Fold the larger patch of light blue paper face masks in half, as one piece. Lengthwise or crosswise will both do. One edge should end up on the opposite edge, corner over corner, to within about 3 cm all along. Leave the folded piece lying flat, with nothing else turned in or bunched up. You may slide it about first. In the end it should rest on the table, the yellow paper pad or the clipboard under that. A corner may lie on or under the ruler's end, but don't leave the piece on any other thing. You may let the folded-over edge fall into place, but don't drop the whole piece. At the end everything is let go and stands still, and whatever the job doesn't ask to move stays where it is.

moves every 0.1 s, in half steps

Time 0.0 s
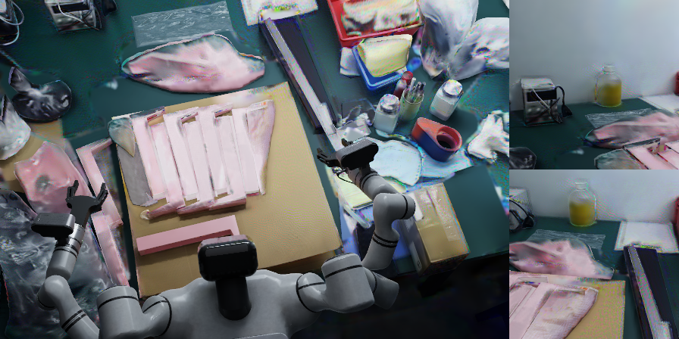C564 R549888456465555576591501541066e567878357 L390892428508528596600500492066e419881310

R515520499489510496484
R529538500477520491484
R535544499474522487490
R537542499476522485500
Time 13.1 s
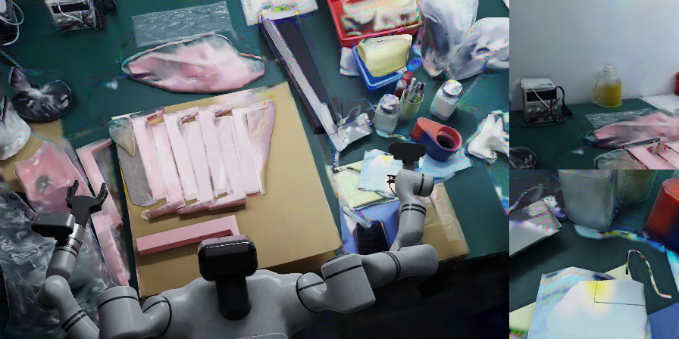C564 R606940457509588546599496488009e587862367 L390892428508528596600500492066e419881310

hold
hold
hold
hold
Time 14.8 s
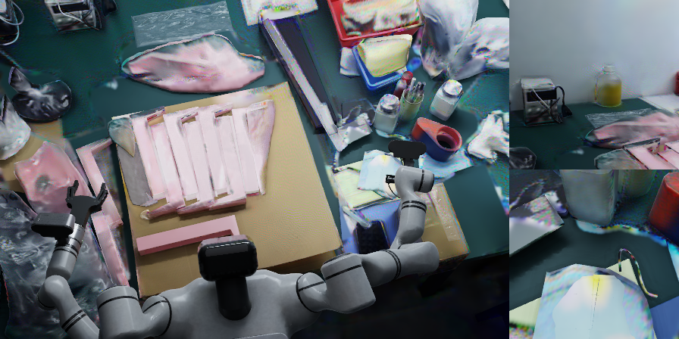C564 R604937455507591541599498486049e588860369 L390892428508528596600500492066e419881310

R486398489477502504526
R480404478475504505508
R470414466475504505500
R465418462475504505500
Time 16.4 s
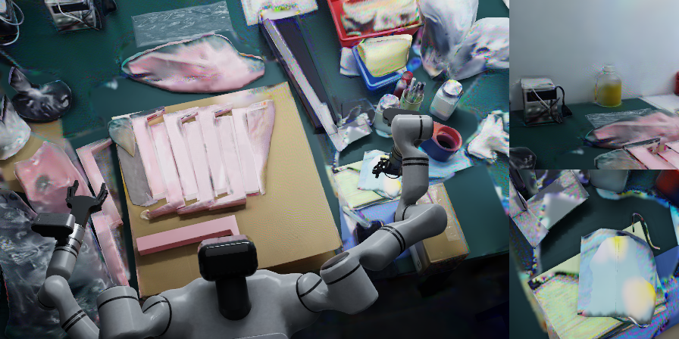C564 R592908443502599511598500482065e589842384 L390892428508528596600500492066e419881310

hold
hold
hold
hold
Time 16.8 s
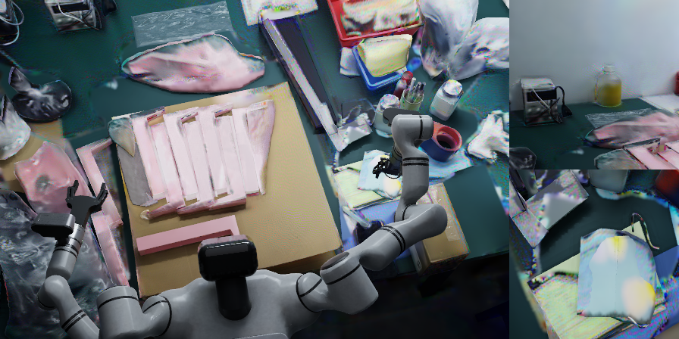C564 R592908443502599511598500482065e589842384 L390892428508528596600500492066e419881310

hold
hold
hold
hold
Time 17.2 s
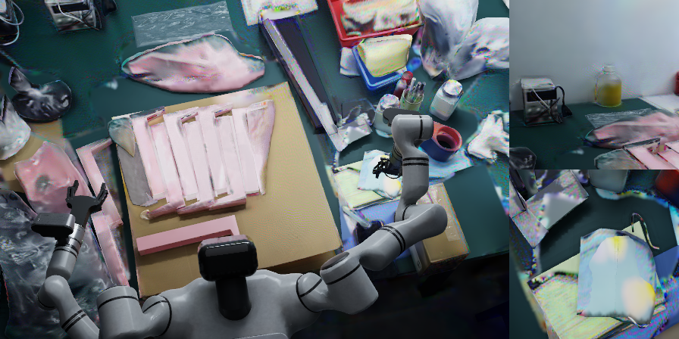C564 R592908443502599511598500482065e589842384 L390892428508528596600500492066e419881310

done
